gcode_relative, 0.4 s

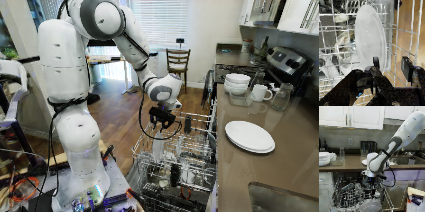R 412 97 -83, -16 18 -97, -57 78 24, 36. Camera -25 -506 484, 52 71 -48, 81 -59 2

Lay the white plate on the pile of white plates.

G91 G1 X-0.3 Y-0.2 Z-0.3 A-0.3 B0.1 C-0.4 S36.4
